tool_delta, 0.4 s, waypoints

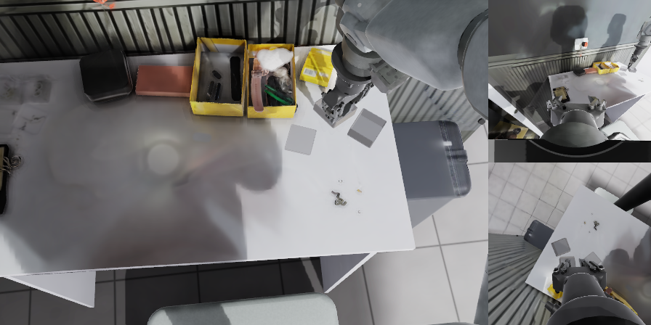R 177 865 433, 0 100 0, -79 0 -61, 30. L -459 715 143, 25 58 77, 96 -2 -29, 89. Camera 915, 0 93 37, 100 0 0

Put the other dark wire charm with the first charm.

R613590523501500509501 L500500500500500500501
